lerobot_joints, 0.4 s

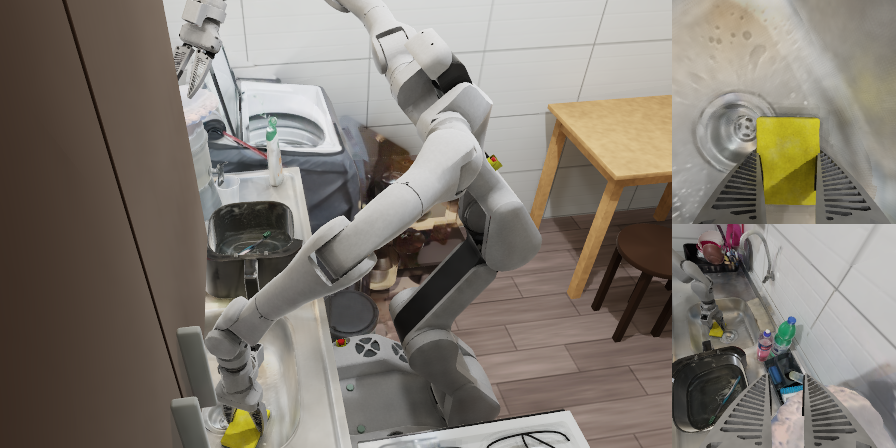R joints 115 -79 -141 -102 52 -43 65, 552 -297 468, 46 48 -75, 85 -49 21, 43. L joints -41 40 142 -79 -15 1 -40, 497 298 -118, 0 0 -100, -86 51 0, 71. Base. Head 0 41. Camera 439 1064 1102, -16 -76 -63, -98 20 0
{"right_j1.pos": 114.5, "right_j2.pos": -78.7, "right_j3.pos": -140.8, "right_j4.pos": -102.3, "right_j5.pos": 51.7, "right_j6.pos": -43.5, "right_j7.pos": 65.2, "right_grip.pos": 36, "left_j1.pos": -40.8, "left_j2.pos": 40.0, "left_j3.pos": 142.3, "left_j4.pos": -78.6, "left_j5.pos": -15.3, "left_j6.pos": 0.6, "left_j7.pos": -39.9, "left_grip.pos": 60, "forward.pos": 0.0, "left.pos": 0.0, "turn_left.pos": 0.0, "pan.pos": -0.1, "tilt.pos": 41.2}

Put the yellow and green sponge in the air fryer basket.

{"right_j1.pos": 114.5, "right_j2.pos": -78.7, "right_j3.pos": -140.8, "right_j4.pos": -102.3, "right_j5.pos": 51.7, "right_j6.pos": -43.5, "right_j7.pos": 65.2, "right_grip.pos": 37, "left_j1.pos": -41.1, "left_j2.pos": 40.1, "left_j3.pos": 142.2, "left_j4.pos": -79.2, "left_j5.pos": -15.3, "left_j6.pos": 0.9, "left_j7.pos": -40.1, "left_grip.pos": 55, "forward.pos": 0.0, "left.pos": 0.0, "turn_left.pos": 0.0, "pan.pos": 0.0, "tilt.pos": 41.1}
